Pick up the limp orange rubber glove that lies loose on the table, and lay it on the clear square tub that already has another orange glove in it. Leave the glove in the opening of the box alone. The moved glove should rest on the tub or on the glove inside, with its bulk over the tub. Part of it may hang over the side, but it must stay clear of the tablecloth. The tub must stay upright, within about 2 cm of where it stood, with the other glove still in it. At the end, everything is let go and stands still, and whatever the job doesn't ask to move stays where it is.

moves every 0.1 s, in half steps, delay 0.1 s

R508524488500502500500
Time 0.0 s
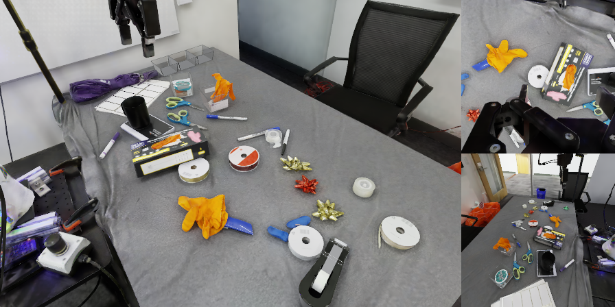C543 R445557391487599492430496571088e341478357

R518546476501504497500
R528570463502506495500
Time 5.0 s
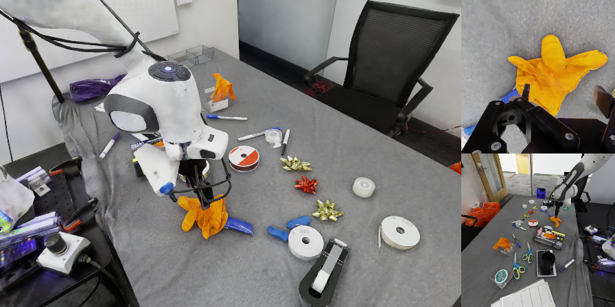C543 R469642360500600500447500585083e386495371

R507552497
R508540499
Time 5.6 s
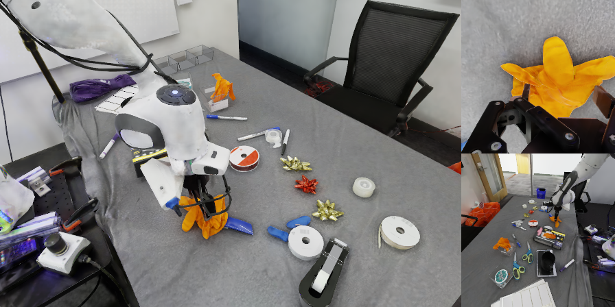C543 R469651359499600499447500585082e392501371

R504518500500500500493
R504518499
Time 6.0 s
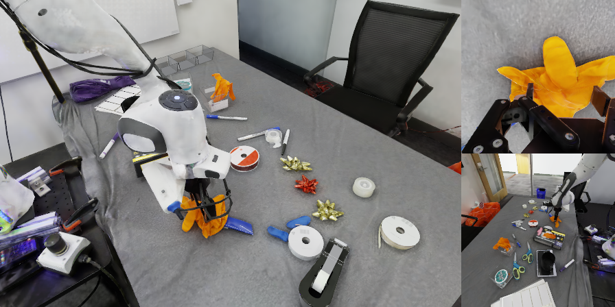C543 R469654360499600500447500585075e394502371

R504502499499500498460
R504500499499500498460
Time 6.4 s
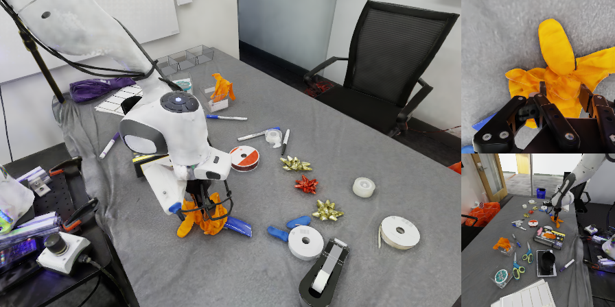C543 R470654359499600500447500585036e394503371

R498502501500500500464
R496502501500498500468
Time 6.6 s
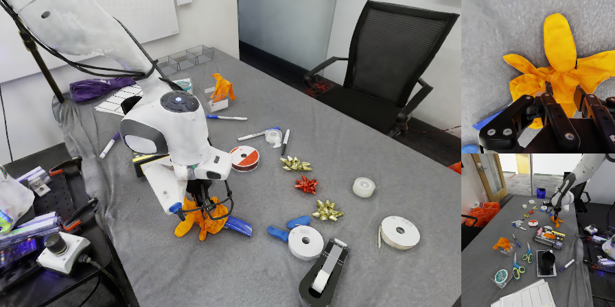C543 R470654359500600500447500585032e394503371

R496502501500498500468
R496502501500500500468
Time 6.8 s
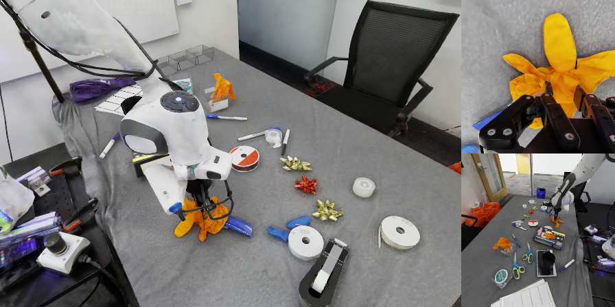C543 R470654359500600500447500585032e394503371

R496502501
R496502501
R496502501
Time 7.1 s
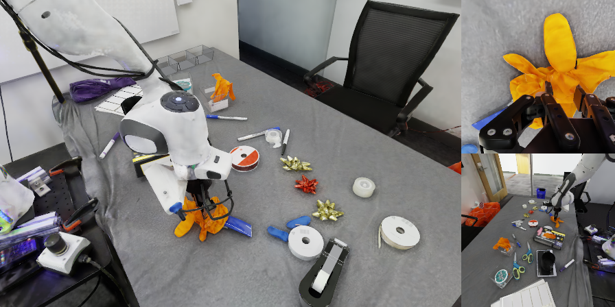C543 R470654359500600500447500585032e394503371

R496502501
R496502500
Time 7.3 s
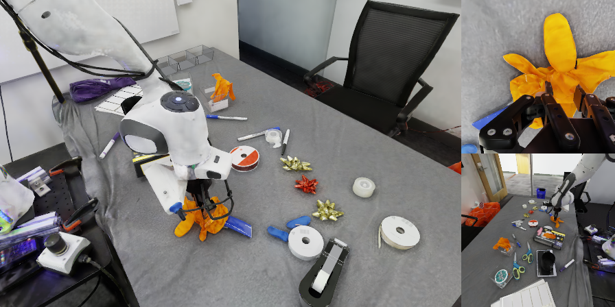C543 R470654359500600500447500585031e394503371

R496502500
R496502500
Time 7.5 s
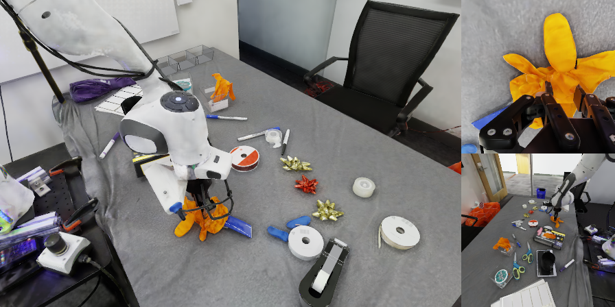C543 R470654359500600500447500585031e394503371

R496502500
R496502500
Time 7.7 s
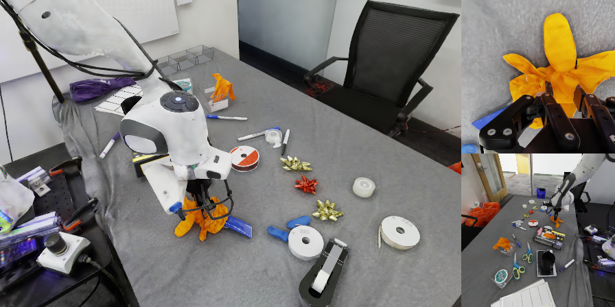C543 R470654359500600500447500585031e394503372

R496502500
R496502500
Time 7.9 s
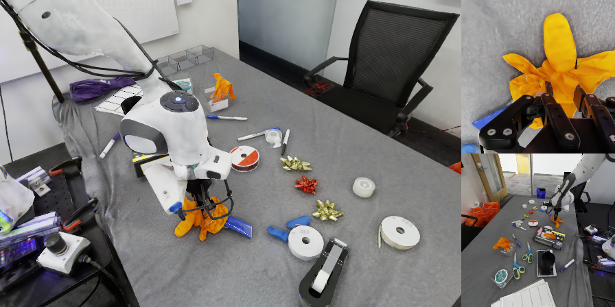C543 R470654359500600500447500585031e394503372

R496502500
R496478500
R496456500
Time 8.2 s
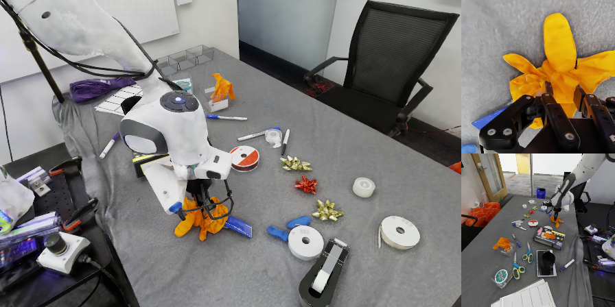C543 R470654359500600500447500585031e394503371

R496418501
R494380502
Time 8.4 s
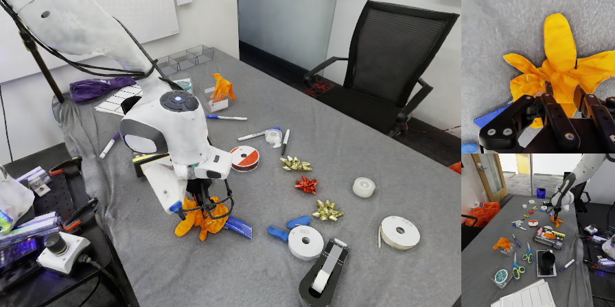C543 R471652360501600500447501585028e393502371

R490352506500500504472
R483338511500500504477
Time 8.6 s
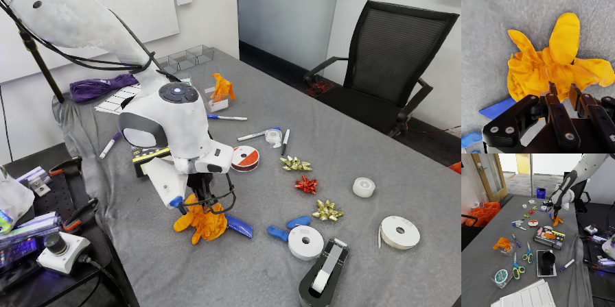C543 R473645360501600500446501584023e389498371

R477336518500502504477
R474342521500502504477
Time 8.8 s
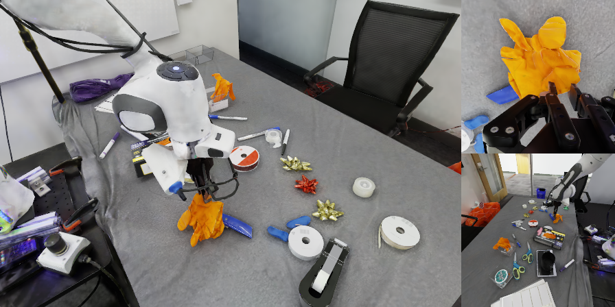C543 R473634362501600500446500584023e383493370

R470358523
R472372522
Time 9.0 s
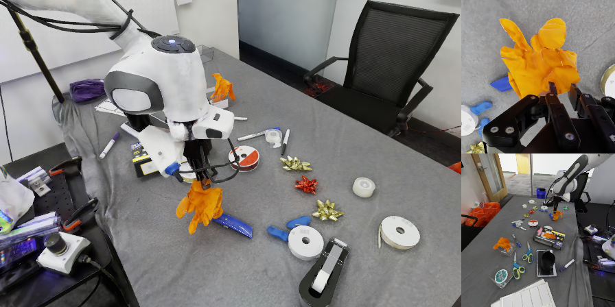C543 R473624364501600501446500584023e377489369

R472410511498504505490
R474444500496504506490
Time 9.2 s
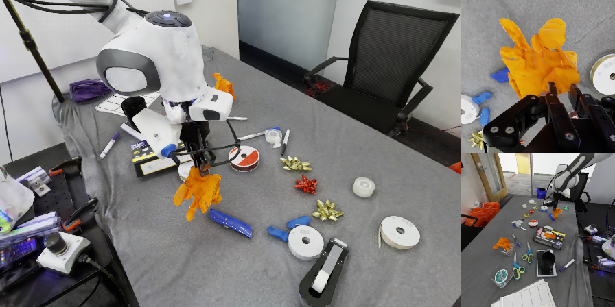C543 R473617367501600502446499584023e373487367

R477470490495504504490
R479482485495504504490
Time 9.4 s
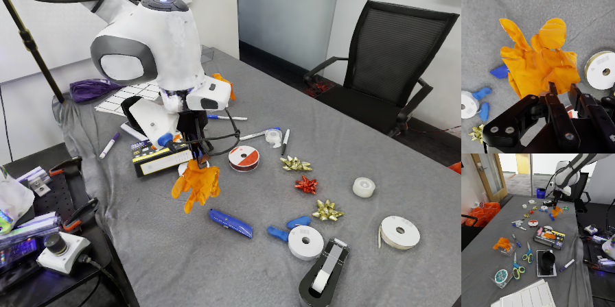C543 R472615368501600502446499584023e371486367

R481486484495502504490
R483482485495502504490
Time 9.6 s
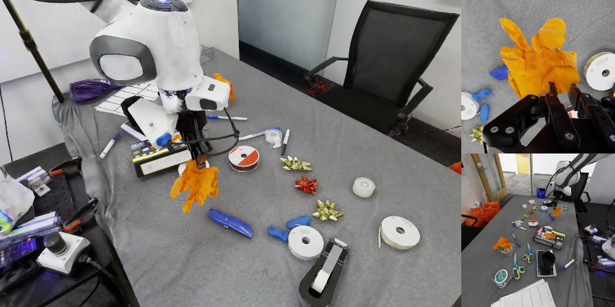C543 R472615367501600501446499584023e371486367

R486482491
R490484496
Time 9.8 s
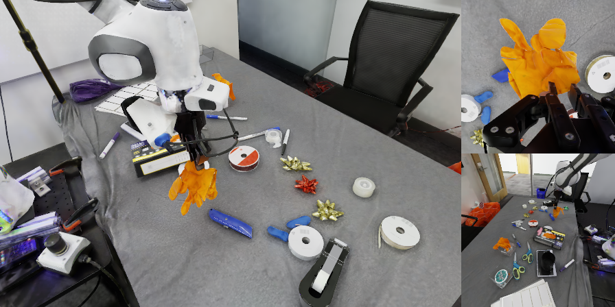C543 R471614366500600500446500584023e370485366

R493490499
R496496500
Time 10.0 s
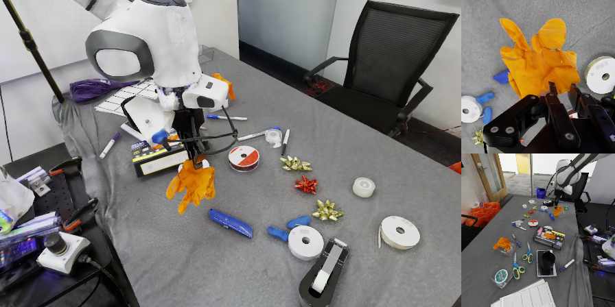C543 R470613366499600500447500585023e369485366

hold
hold
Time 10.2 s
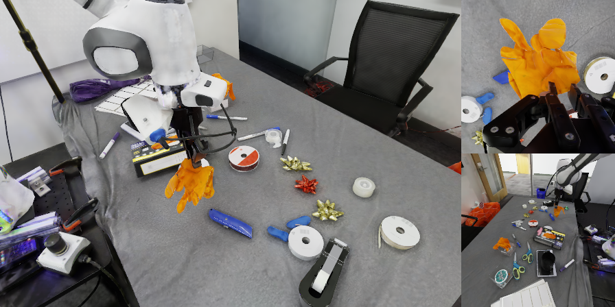C543 R470612366499600500447500585023e368485366

R503504501
R504502500
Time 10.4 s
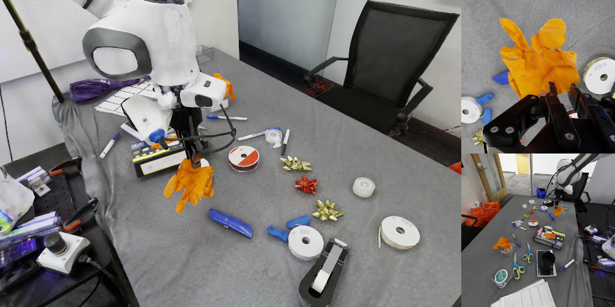C543 R469613366499600500447500585022e369485366

R504502500
R504502500
R504502500
R504502500
R504502500
R504502500
R504502500
R504502500
R504502500
R504502500
R504502500
R504500500
R504500500
R504500500
hold
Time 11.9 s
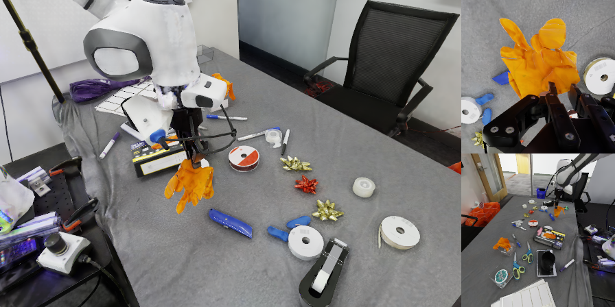C543 R470613366499600500447500585022e369485366

hold
hold
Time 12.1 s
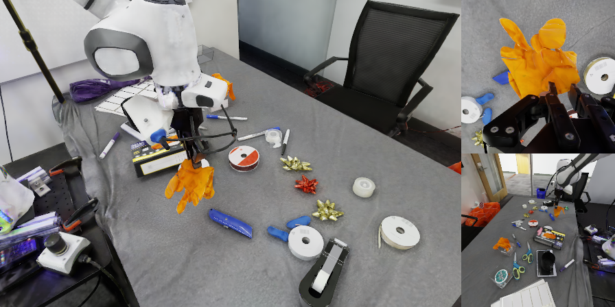C543 R470613366499600500447500585022e369485366

hold
R505492528501492497490
R507484555501484497490
R510476580500476496490
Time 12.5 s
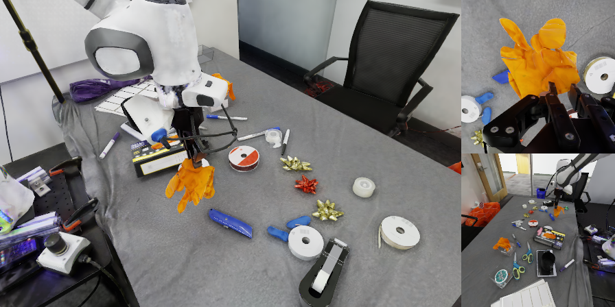C543 R470612368500600500445500584022e369485367

R510472591500470496490
R510470584500470496490
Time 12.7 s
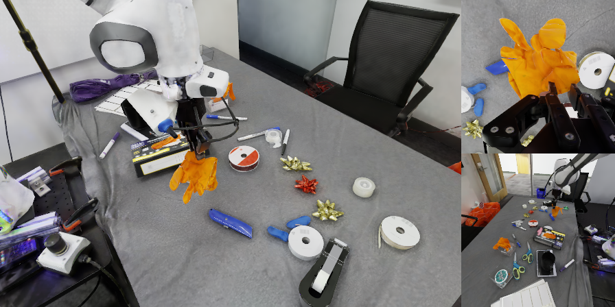C543 R472611376501600500440501580022e369485368

R509470582500468496490
R508470581500468496490
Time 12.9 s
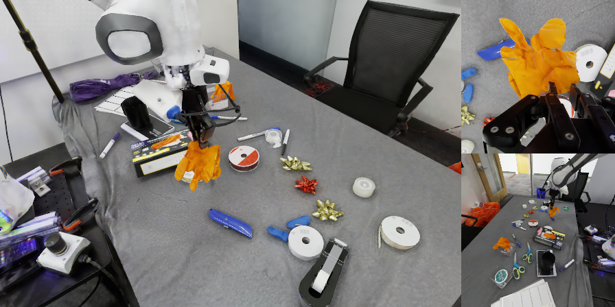C543 R473609383503600500434502575022e368485369

R507472583500468496490
R501478558501476497490
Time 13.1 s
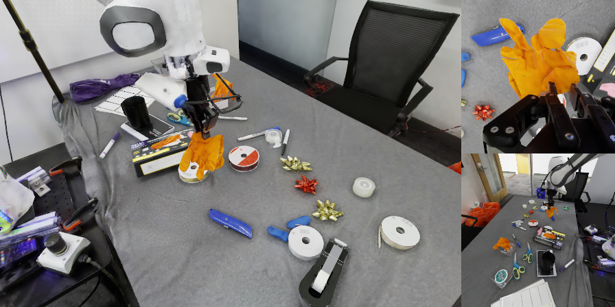C543 R474607390504600501429502570022e368485370

R504482559499476498490
R506482562499472498490
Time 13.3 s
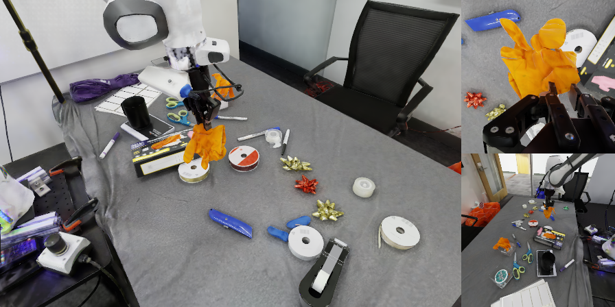C543 R475606395506600502425503566022e368485371

R508482574499468498490
R506486558500476500490
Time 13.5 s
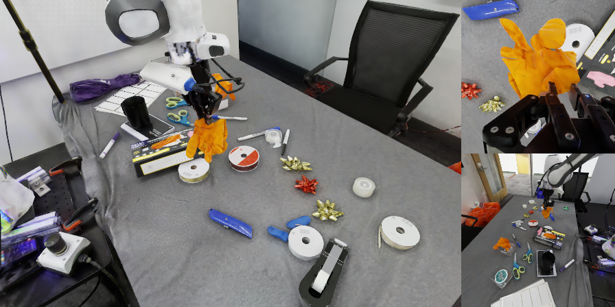C543 R475604401507600503421504561022e368485372

R507490562498476501490
R509492565498474501490
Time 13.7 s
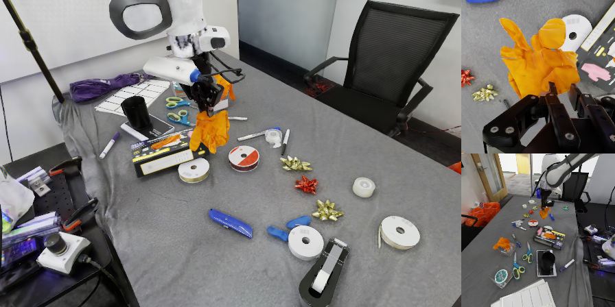C543 R476604406508600503418504557022e368486374

R512492579499470498490
R509494561500476500490
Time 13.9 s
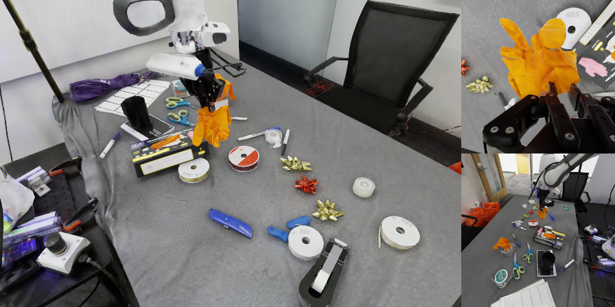C543 R477603412508600504414505551022e369486375

R509496565499476498490
R510496569499474498490
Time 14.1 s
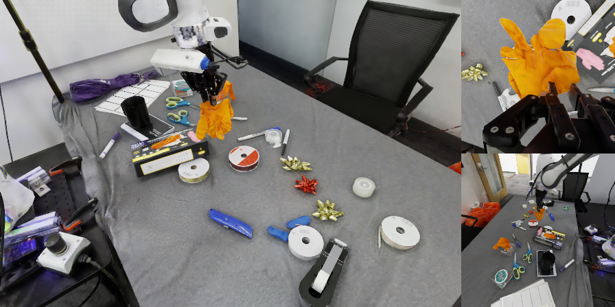C543 R477603417509599504412506547022e370487377

R513494581499470498490
R512496562499476498490
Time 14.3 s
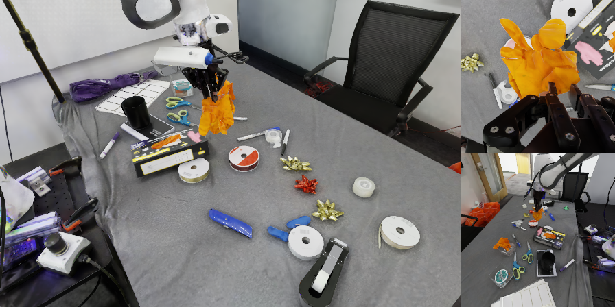C543 R478602423510599505409507541022e371488378

R513498564497476499490
R514500568497474499490
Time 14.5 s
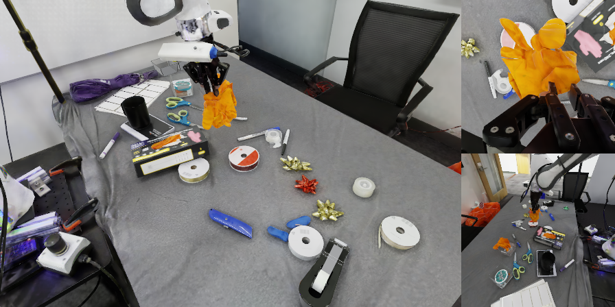C543 R479602429511599506407508536022e372489380

R515500580499470498490
R512500562498476501490
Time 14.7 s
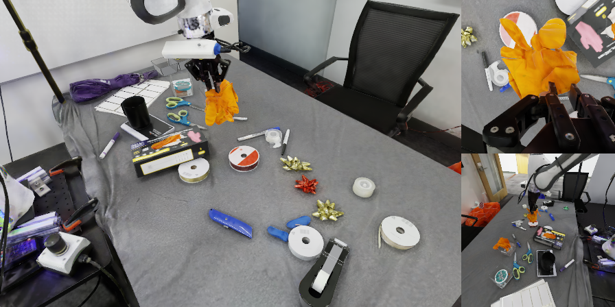C543 R479602434511599507405509530022e373490382

R513502566497474499490
R515502569497472499490
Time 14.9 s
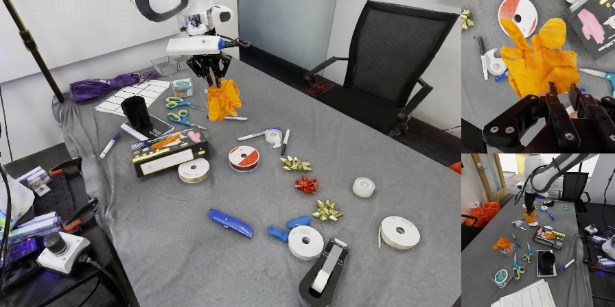C543 R480602440512599507404509525022e375492384

R517500581499470498490
R514500561497476499490
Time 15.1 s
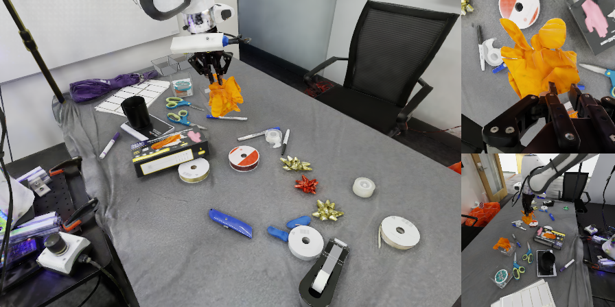C543 R481602446512599508402510519022e376493386

R515500565497476499490
R515500569497472497490
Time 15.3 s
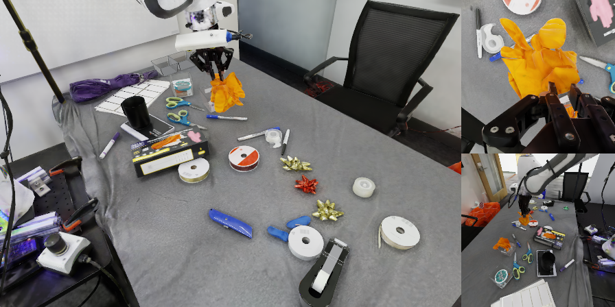C543 R481603451512599509402511514022e378495388

R517500581499468496490
R514500563497476499490
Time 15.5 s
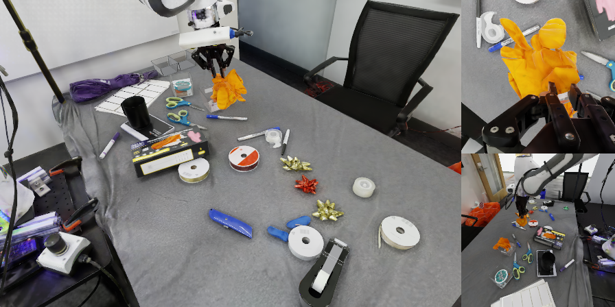C543 R482602457513599510401513507022e379497390

R516502567497476499490
R520502572497474497490
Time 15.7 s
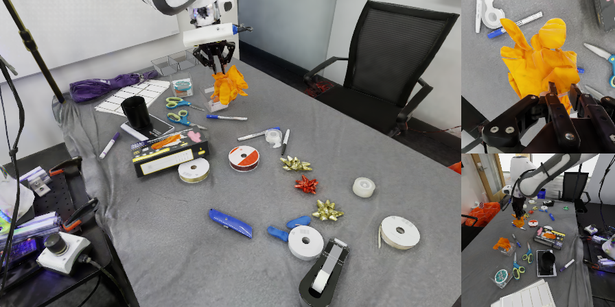C543 R483603462513599511401513502022e381499392

R521500584499470496490
R517500564497476497490
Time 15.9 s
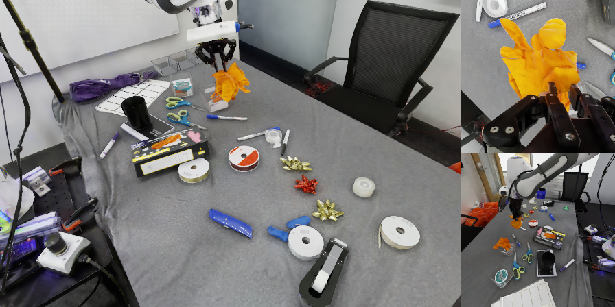C543 R484603468514598512401514496022e382501394

R517500569497474497490
R518500572497472497490
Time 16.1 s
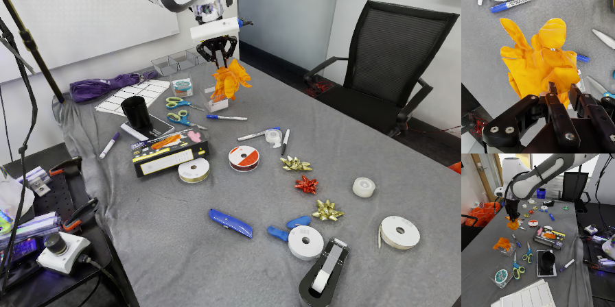C543 R484603474514598513402515490022e384504397

R521500586499468496490
R518500566499476498490
